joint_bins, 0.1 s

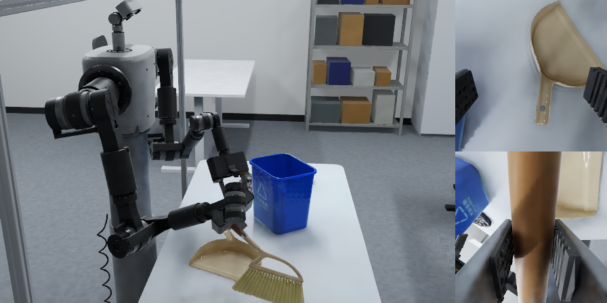R joints -79 82 112 -104 53 130 47, 420 -288 201, -10 67 -73, -67 -59 -45, 24. L joints -95 -112 154 -105 10 93 -7, 417 -70 210, 32 -46 -83, -81 -59 1, 80. Camera 563 -1774 991, -10 93 -34, 99 10 0

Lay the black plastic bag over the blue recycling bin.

128 137 111 122 106 122 145 0 115 124 123 132 125 139 117 254
